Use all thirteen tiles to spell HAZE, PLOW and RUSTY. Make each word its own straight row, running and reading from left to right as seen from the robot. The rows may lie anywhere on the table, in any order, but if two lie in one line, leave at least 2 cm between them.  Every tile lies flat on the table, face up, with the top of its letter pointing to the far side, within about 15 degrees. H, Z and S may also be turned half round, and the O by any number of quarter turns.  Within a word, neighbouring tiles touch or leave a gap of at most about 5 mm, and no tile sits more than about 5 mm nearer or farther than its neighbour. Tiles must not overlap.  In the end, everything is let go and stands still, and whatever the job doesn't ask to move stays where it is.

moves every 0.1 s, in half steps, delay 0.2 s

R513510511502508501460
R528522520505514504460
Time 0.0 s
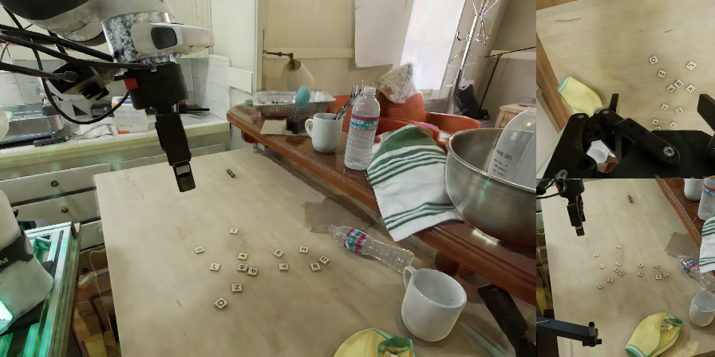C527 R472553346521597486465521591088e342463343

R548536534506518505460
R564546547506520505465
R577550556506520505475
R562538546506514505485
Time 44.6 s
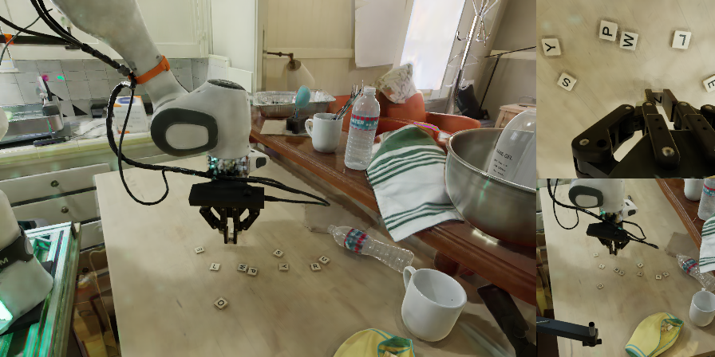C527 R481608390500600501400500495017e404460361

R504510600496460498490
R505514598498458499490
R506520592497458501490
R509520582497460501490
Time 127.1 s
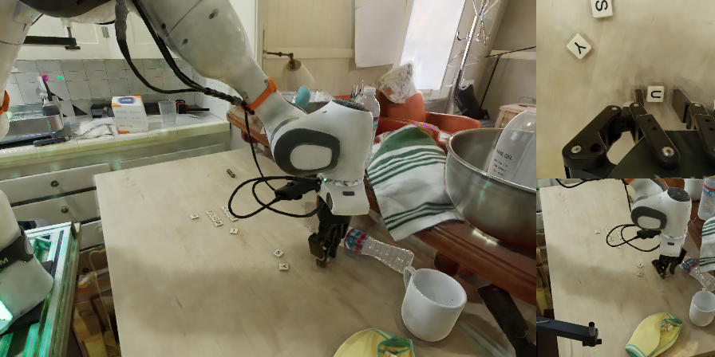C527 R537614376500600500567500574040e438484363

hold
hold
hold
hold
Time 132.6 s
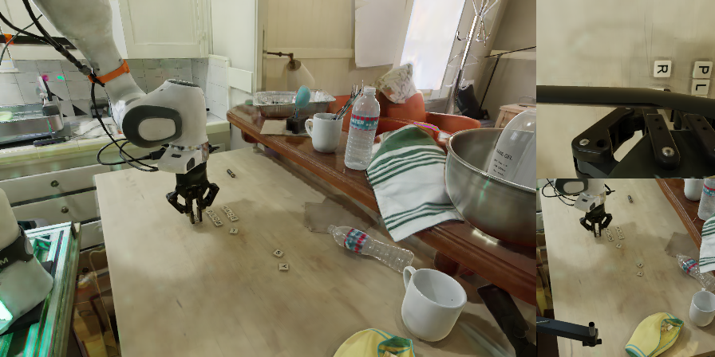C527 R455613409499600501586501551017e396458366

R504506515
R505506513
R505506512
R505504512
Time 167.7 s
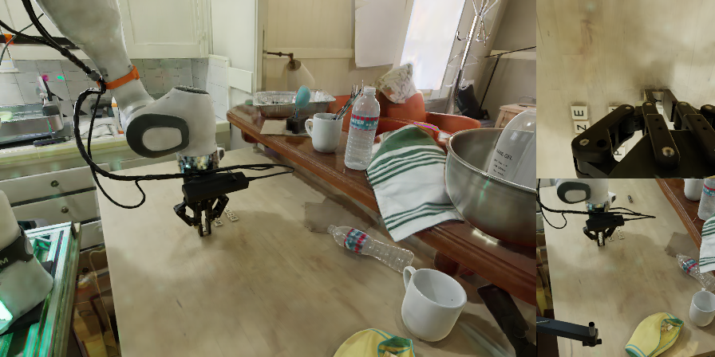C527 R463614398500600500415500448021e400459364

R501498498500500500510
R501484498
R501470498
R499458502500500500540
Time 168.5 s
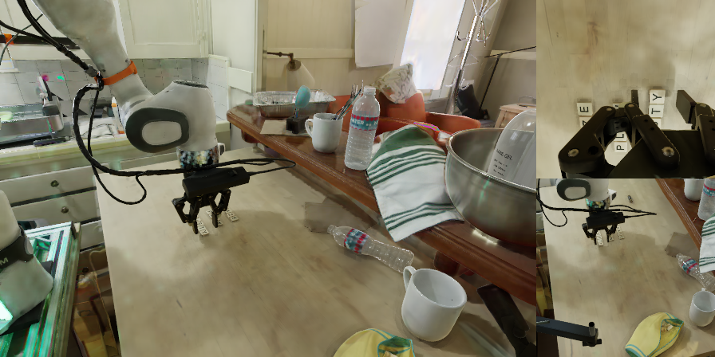C527 R464609399501600500415501447058e394458363

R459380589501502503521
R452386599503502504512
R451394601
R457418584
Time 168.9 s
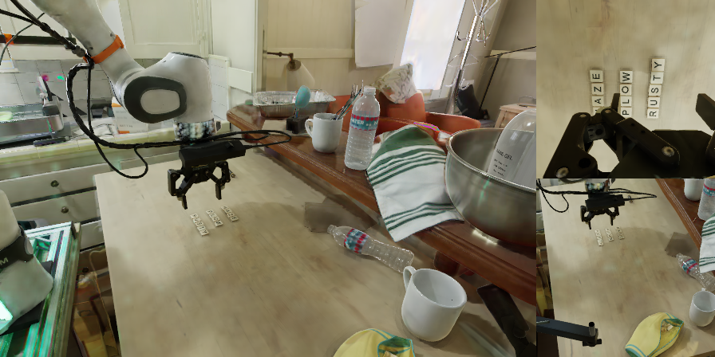C527 R460593412502600499415502447088e382455360

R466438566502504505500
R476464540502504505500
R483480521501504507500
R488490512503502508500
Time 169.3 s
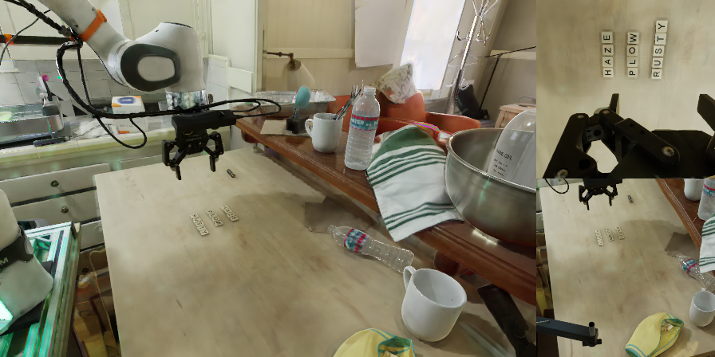C527 R456584420503600499415502447088e376455359

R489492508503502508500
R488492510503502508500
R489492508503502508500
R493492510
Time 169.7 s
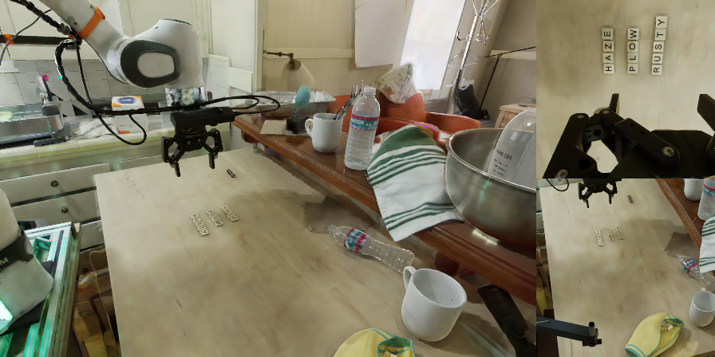C527 R455584421502600499415502448088e376455358

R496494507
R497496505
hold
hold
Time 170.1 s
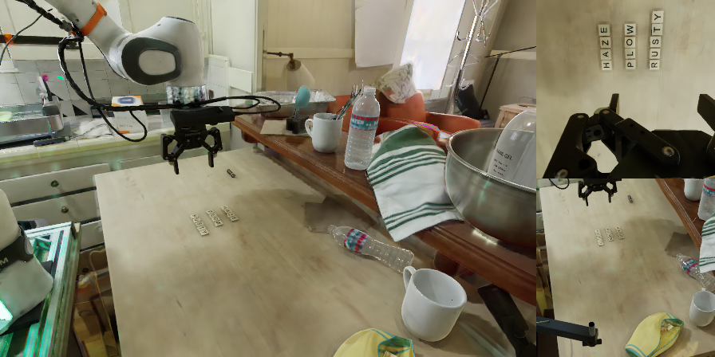C527 R455583422500600500414500449088e376455358

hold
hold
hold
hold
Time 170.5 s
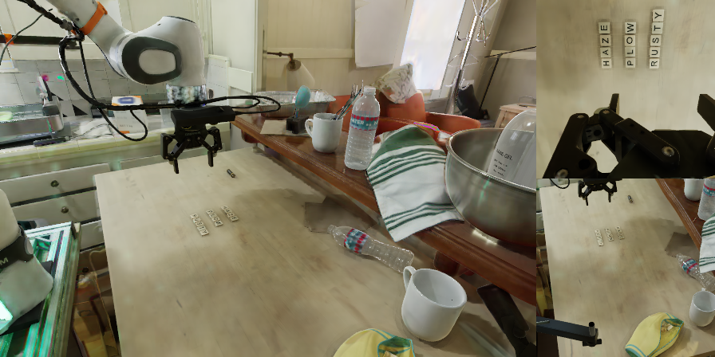C527 R454583422500600500414500448088e376455358

hold
hold
hold
hold
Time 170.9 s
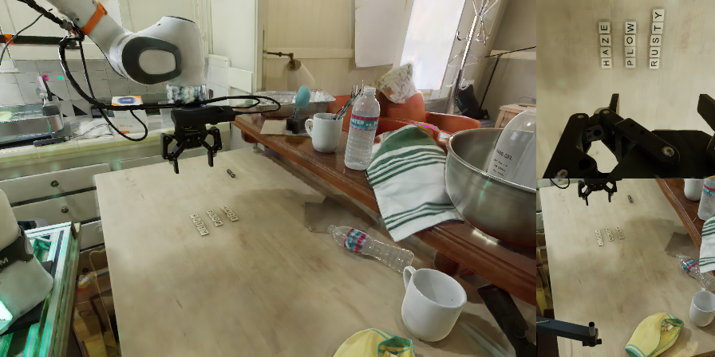C527 R454583422500600500414500448088e376455358

hold
hold
hold
hold
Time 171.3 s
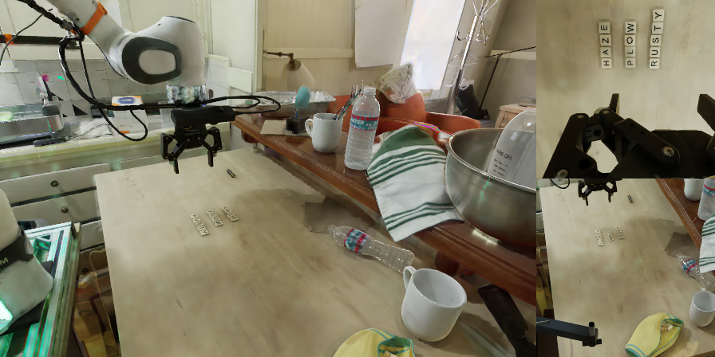C527 R454583422500600500414500448088e376455358

hold
hold
hold
hold
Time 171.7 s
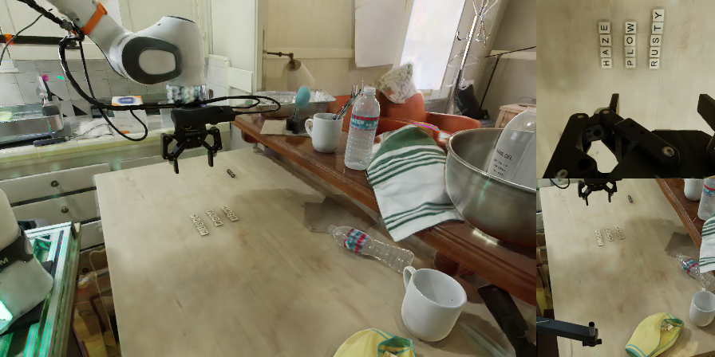C527 R454583422500600500414500448088e376455358

done
